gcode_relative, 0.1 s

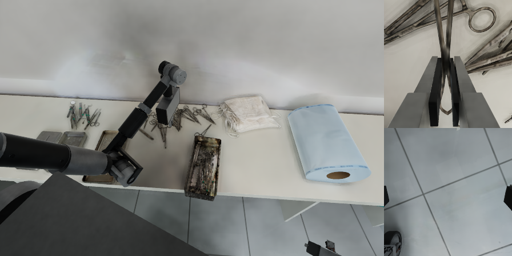R 466 -430 -210, 34 1 -94, 0 -100 -1, 82. L 617 357 69, 0 0 -100, 99 14 0, 6. Base. Head 25 50. Camera 139 34 723, 58 26 -77, 43 -90 2

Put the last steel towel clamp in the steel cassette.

T2 G91 G1 X-3.6 Y-7.5 Z7.7 A0.2 B0.0 C-3.4 S0.8
